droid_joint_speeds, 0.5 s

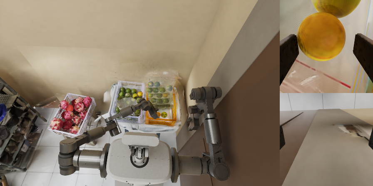R joints 23 98 -88 -101 0 -9 100, 417 -437 140, 4 -1 -100, 100 -3 4, 94. L joints -131 -115 149 -53 -34 67 8, 530 -144 78, 6 -48 -88, -93 -35 13, 60. Camera -172 -4 1447, 57 3 -82, 6 -100 1

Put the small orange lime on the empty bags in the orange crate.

[0.00, 0.00, 0.00, 0.00, 0.00, 0.00, 0.00, 0.00, -0.05, 0.09, -0.01, -0.24, -0.02, 0.14, -0.06, 0.37]
